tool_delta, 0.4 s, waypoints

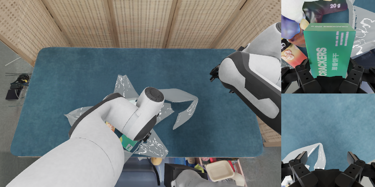R 364 610 271, 0 100 0, 81 0 -59, 85. L -28 762 77, -24 93 -29, 78 0 -63, 72. Camera 881, 1 94 35, 100 -1 0

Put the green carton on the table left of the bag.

R460458513 L481465437498505496460
